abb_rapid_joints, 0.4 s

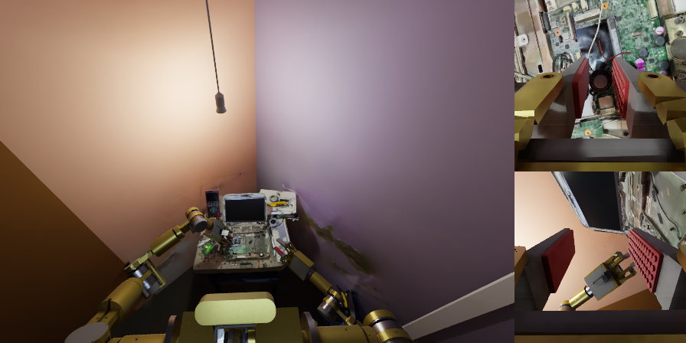R joints -116 73 -129 123 -14 -9 -57, 467 -158 137, 76 64 -11, -33 24 -91, 48. L joints -136 -87 147 -76 -47 79 51, 551 102 49, 10 -39 -92, -96 22 -20, 21. Camera -82 -40 1237, 70 -2 -71, -4 -100 -1
T_ROB_R: MoveAbsJ [-116.4,72.5,-128.6,123.4,-13.6,-8.8,-57.1], vmax, fine, tool0;
T_ROB_R: g_MoveTo 48.0;
T_ROB_L: MoveAbsJ [-135.8,-87.3,146.8,-75.6,-47.4,78.6,50.6], vmax, fine, tool0;
T_ROB_L: g_MoveTo 20.8;

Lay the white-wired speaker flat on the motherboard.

T_ROB_R: MoveAbsJ [-116.1,72.2,-128.7,122.9,-13.7,-8.5,-56.9], vmax, fine, tool0;
T_ROB_R: g_MoveTo 50.0;
T_ROB_L: MoveAbsJ [-135.3,-87.4,147.0,-75.8,-47.0,78.2,50.4], vmax, fine, tool0;
T_ROB_L: g_MoveTo 16.4;
